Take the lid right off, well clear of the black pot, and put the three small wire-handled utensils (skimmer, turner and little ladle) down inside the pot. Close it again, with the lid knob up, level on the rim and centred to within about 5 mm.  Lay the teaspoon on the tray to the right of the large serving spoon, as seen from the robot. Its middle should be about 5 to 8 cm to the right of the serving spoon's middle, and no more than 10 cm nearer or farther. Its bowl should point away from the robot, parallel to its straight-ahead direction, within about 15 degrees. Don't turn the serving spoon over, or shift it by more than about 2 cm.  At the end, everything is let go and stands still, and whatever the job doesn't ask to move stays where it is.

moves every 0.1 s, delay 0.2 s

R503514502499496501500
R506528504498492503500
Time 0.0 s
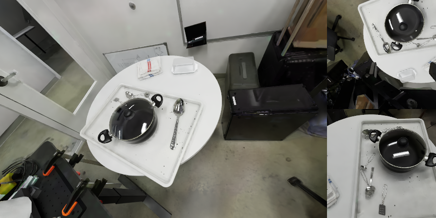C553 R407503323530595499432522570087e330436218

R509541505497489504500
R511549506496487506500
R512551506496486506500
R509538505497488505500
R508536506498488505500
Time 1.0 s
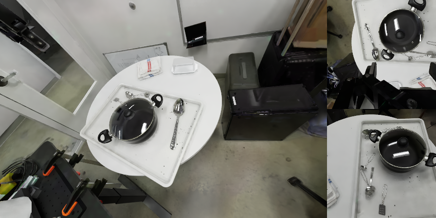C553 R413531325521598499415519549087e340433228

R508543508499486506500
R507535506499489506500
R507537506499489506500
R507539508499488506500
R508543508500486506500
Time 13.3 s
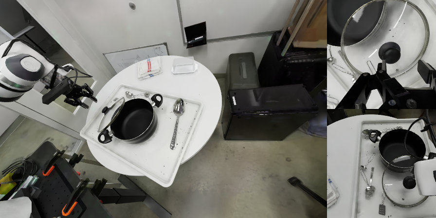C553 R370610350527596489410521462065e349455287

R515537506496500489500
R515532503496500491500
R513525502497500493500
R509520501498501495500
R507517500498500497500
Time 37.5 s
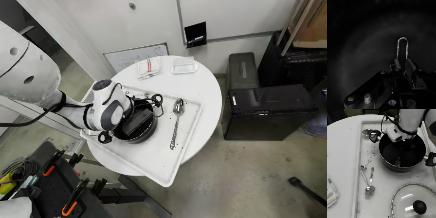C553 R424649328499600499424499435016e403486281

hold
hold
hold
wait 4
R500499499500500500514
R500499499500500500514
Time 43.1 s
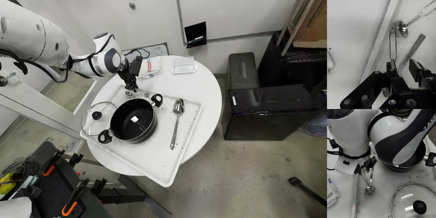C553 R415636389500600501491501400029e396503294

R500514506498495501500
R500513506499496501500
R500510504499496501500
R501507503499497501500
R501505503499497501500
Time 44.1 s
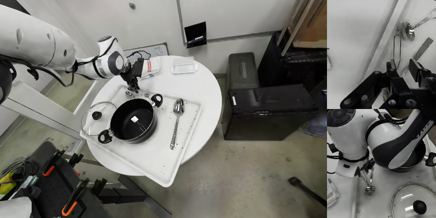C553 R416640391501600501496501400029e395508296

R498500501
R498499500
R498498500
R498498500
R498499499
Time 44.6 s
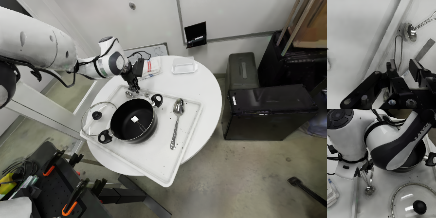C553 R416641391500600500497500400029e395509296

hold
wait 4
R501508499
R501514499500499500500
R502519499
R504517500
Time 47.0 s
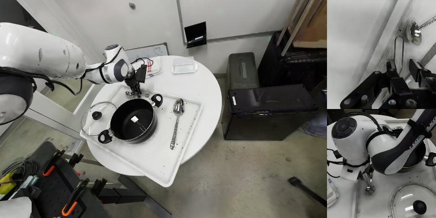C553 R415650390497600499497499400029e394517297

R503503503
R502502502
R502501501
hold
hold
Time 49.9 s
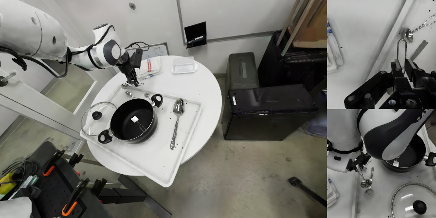C553 R419625392502600500497501400015e396499293

R492466457500509502490
R491473455501510502490
R491478453502512502490
R492481448502514502490
R494482456501512501490
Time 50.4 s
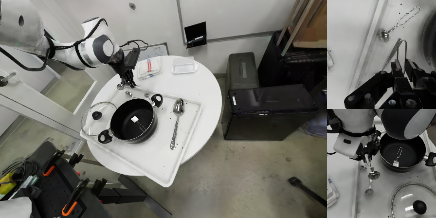C553 R419619378501600499486499401015e399485285

R497482454501512501490
R498481453501513500490
R498482449502514500490
R498482457502512500490
R498481455502512500490
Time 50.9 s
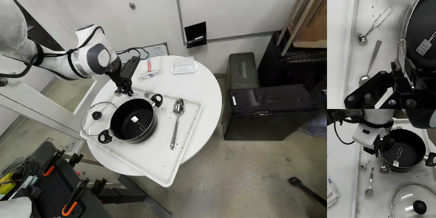C553 R418619362499600498473498404015e400476279

R499481454502513499490
R499481449502514499490
R499481458501512499490
R499482457501512499490
R500484456502513499490
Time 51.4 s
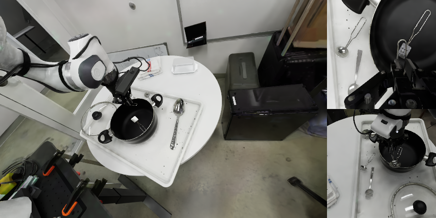C553 R418619346499600498461498408015e399469273

R501486452502514499490
R500486460502512499490
R501497465502511499490
R500508471502510499490
R500519473502509498490
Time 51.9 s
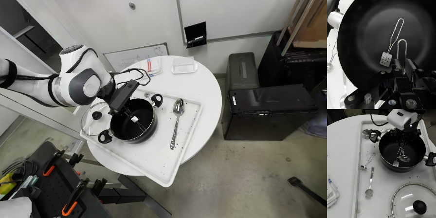C553 R418620332498600498449497414015e398465269

R500515482502506498490
R499523493502504499490
R499530502502503499490
R501536506503502498490
R503532509503502498490
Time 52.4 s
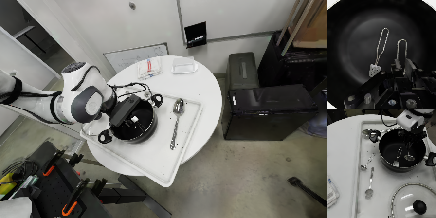C553 R417629323498600498444497417015e400468271

R504531510503501498490
R506526511502501499490
R507521511502501498490
R507517511503502498490
R507513511503502498490
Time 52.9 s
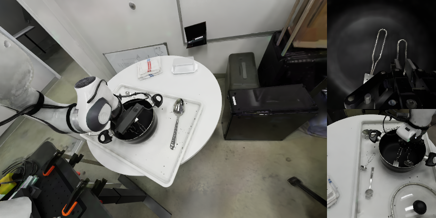C553 R416641322498600497444497417015e402477277

R506510510503502498490
R506507510503501498490
R506506510503501498490
R506505510503501498490
R506503510503501499490
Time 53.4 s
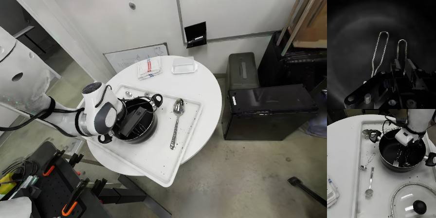C553 R417647322498600498444497417015e403483280

R506502510503501499490
R506500510503502499490
R505498509503502499490
R505496509503501498490
R505496509502501498490
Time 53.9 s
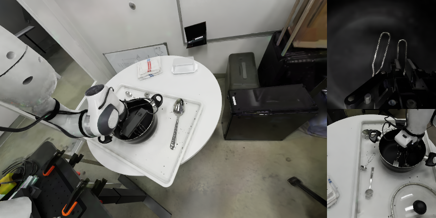C553 R417650323498600498444497417015e403485281

R505496508502501499490
R505496508502502499490
R504496507
R502497505
R501498503
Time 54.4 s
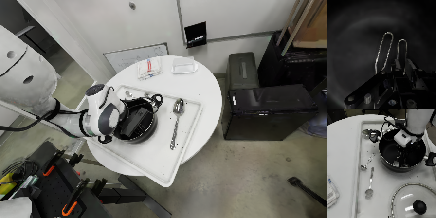C553 R418649324499600499443499418015e403485281

hold
hold
hold
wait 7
R499499499500500500515
R500499499500500500515
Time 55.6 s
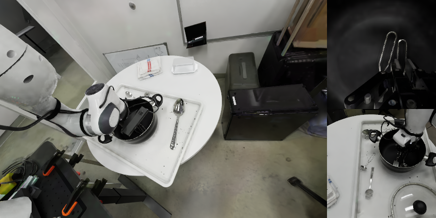C553 R418649325499600500442499418015e403485281

R500499499500500500515
R500499499500500500507
hold
hold
hold
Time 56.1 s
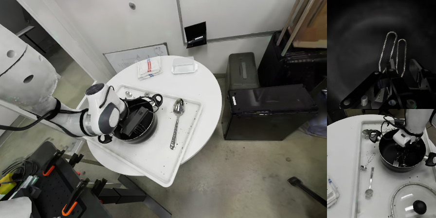C553 R418649325499600500442499418030e403484281

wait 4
R500484499
R500469499
R499447499
R498429497
R497417497
R496411496
R494430507498498501500
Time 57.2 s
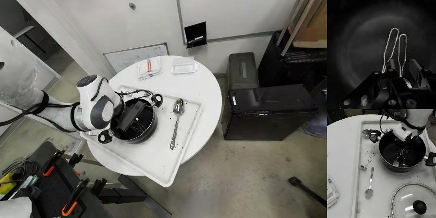C553 R419634328500600502442502419030e400474276

R491451519498497501500
R488471530498497501500
R488486527498498502500
R491495533498498502500
R495499540498499502500
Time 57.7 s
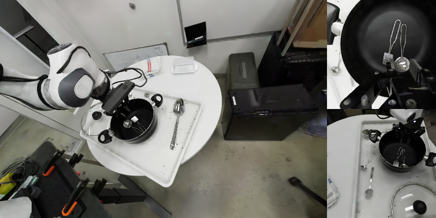C553 R417614335501600502443502418030e394461268

R496501549
R496504544
R494507546499500503500
R494509548499501503500
R494509553499501503500
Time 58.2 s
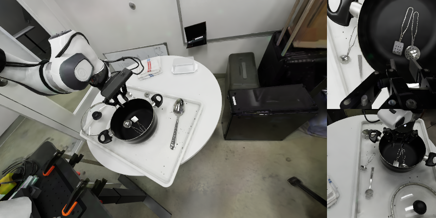C553 R416612347502600501444502417030e393463272

R495509546499501503500
R494509548499501503500
R494510549499502503500
R494510553499502503500
R494510545499502503500
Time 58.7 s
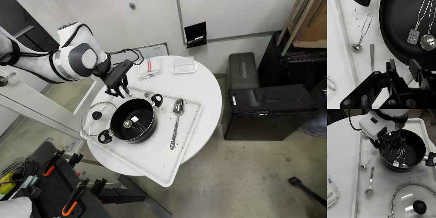C553 R415612362503600501445502416030e393468279

R494522541499502503500
R495534536498502504500
R496545535498502504500
R499552529498502503500
R501553522499502502500
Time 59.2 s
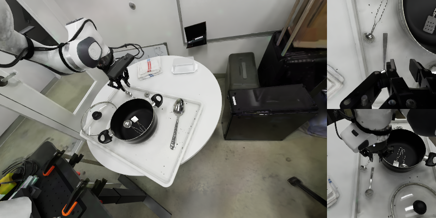C553 R412616375502600501445502416030e393477286

R502550516
R503542513
R504535513
R505525511
R505521510
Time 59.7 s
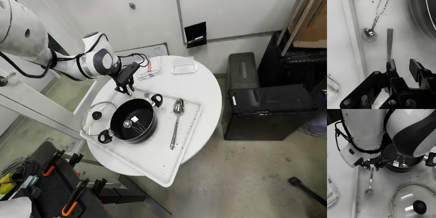C553 R411631379500600499444499417030e394489292

R505520509
R504519509
R504520508
R503521508
R503521507
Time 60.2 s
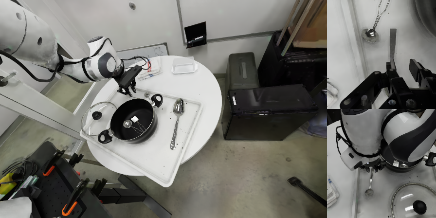C553 R412635380500600499444499417030e394494293

R504520507
R504517507
R504514506
R504511506
R504510505
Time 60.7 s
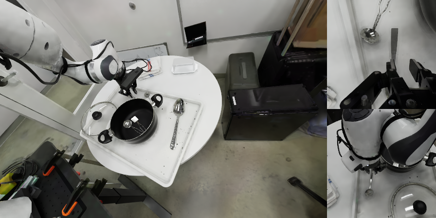C553 R412638381499600500444499417030e394496294

R504510505
R504510505
R503509504
R502507503
R501504502
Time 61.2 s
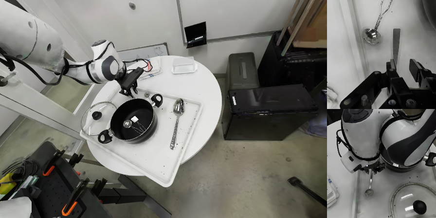C553 R412639381500600500444500417030e394498295

hold
hold
R500498500
R500498499
R499498498
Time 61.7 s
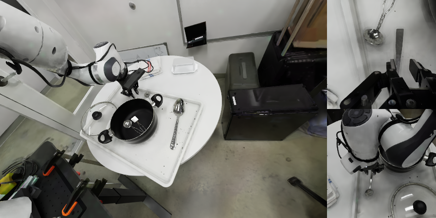C553 R413641382500600500444500417030e394500295

R499499498
R499499498
R499499498
R499499498
R499499498
R499507498
R499513497
R499519497
R499518499
R500517502
R502516504
R503515506
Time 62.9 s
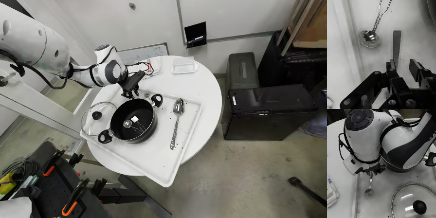C553 R412645380500600499444499417030e394502296

R503513506
R502512506
R502512506
R502511506
R502510506
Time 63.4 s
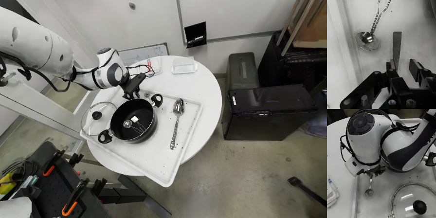C553 R412648380500600499444499417030e394505296

R502509506
R502508506
R503507505
R503506505
R503505505
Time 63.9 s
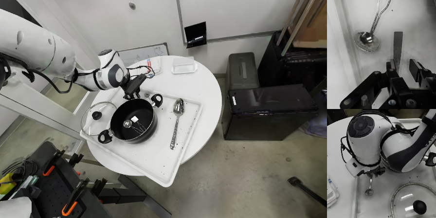C553 R412649380500600499444499417030e394506296

R502505505
R502505505
R501505504
R501504503
R501502502
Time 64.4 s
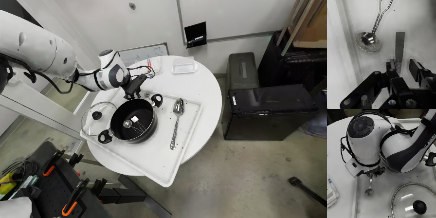C553 R412650381500600500443500417030e394507297

hold
hold
hold
hold
hold
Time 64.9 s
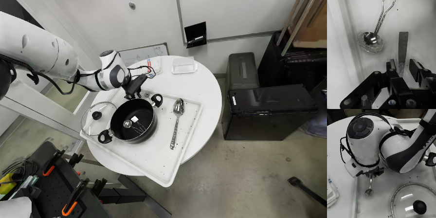C553 R413651382500600500443500418030e394508297

R499500499500499501469
R499500499500499501469
R499501498499500501473
R499501498499500501482
R498501498499500501488
R499501498499500501489
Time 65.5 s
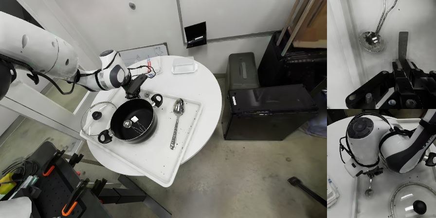C553 R413650382500600500444501417011e394508297

R498501498499500501489
R499501498
R499501498
R498501498
R498501498
R499487498
R499473499
R499451499500507500490
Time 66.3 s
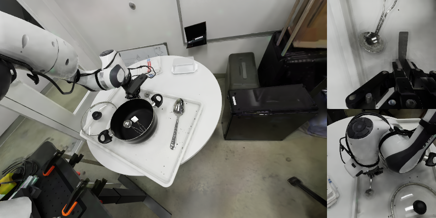C553 R413650382500600500444500417011e394507296

R500429500501513500490
R501414495500520499490
R500428491499517499490
R500428486499519499490
R507439476499522499490
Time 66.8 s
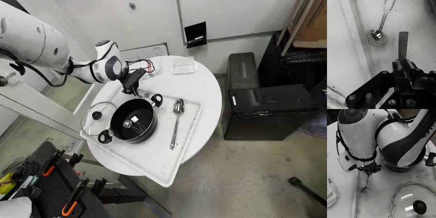C553 R414635384499600501434500425011e395498294

R516443469499526500490
R525454461499526499490
R532463457500525499490
R530472458500522498490
R531478458500521498490
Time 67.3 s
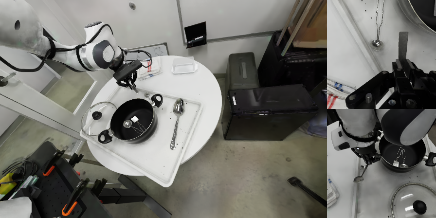C553 R421620377498600500417498444011e395484289

R531481461501521498490
R532482462501521498490
R524483472502516497490
R525482472502516497490
R526482471502517497490
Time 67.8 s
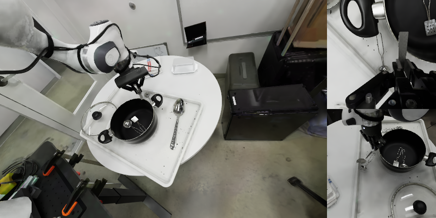C553 R433619364497600498407497463011e398479282

R530482467502519497490
R524482473502515497490
R526482472502516497490
R528482470502517497490
R532482467502519497490
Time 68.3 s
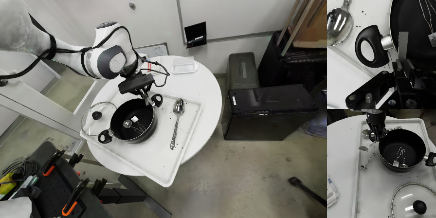C553 R442619354497600498402497479011e401477278

R525482474502515497490
R526482473502516497490
R527482472502517497490
R531482468502519497490
R525482474502515497490
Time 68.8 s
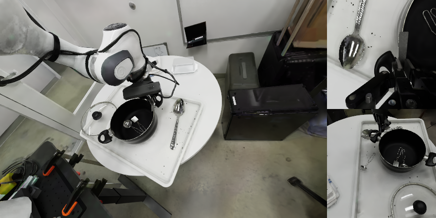C553 R452618344497600498400497496011e403475273

R527482472502516497490
R528482471501517497490
R532482468501519497490
R525482475501516497490
R527482474501516497490
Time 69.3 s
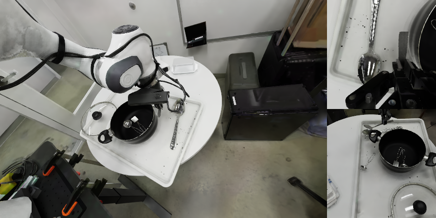C553 R462618333497600499401497513011e406475269

R529482474501517497490
R534482470501519497490
R528482477501516496490
R530488476501516497490
R530495476501517497490
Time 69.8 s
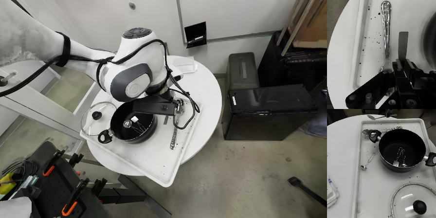C553 R472617322497600499404497529011e408475265

R533500475501518497490
R529514481501515497490
R522528490501511497490
R516539498501508497490
R512531503502506497490
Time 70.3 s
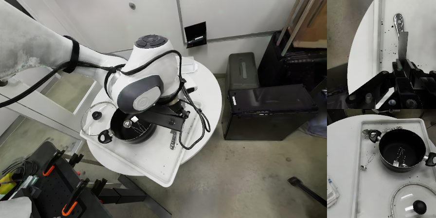C553 R479621312497600499410498543011e411478263

R512532505502505496490
R514532505501504496490
R514532505501504495490
R514527505501504495490
R514524505501503495490
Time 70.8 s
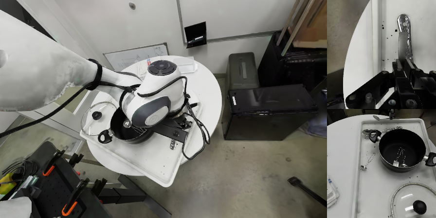C553 R479636312495600500411496545011e415488264

R514518505500503495490
R515514505500503495490
R515510504500503495490
R515507504500503495490
R514505504500503495490
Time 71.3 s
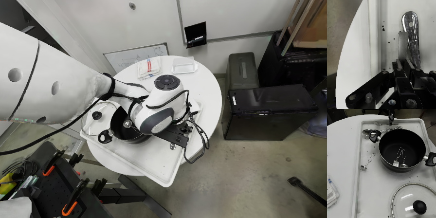C553 R479646312495600500411496546011e417497266

R514503504500503495490
R513503504500503495490
R513503503500502495490
R513501503500502495490
R512501502500502495490
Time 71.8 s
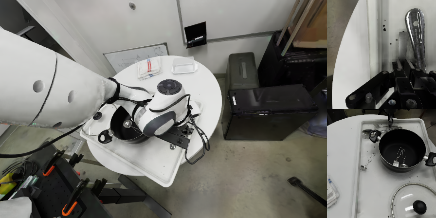C553 R479650313495600500411496546011e418500266

R511501502500502495490
R511501502500502495490
R511501502500502495490
R511501502500502495490
R511501502500502495490
R509501501500502496490
R508501501500502496490
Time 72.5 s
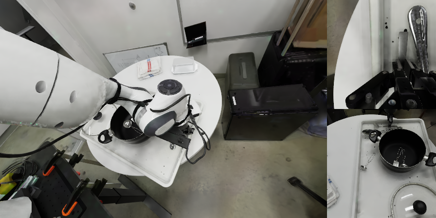C553 R480650313496600500411497546011e418501266

R507501500500502497490
R505501500499502497490
R500500500500500500490
hold
hold
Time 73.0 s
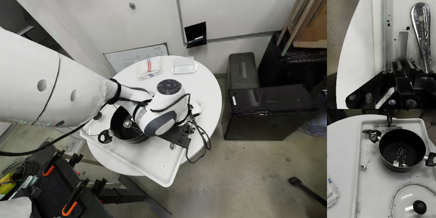C553 R481650313498600500412498547011e417501267

hold
R499500500500500500514
R499500500500500500507
R499500500500500500507
hold
